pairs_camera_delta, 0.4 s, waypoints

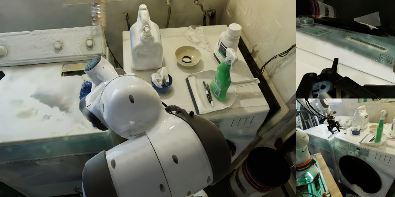R -24 78 932, 44 56 71, -87 45 19, 88. Camera 979, -1 -61 -80

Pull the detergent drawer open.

position x=+30 y=+86 z=-3 rotation rx=-11.8 ry=+1.1 rz=-34.5 grip=-1
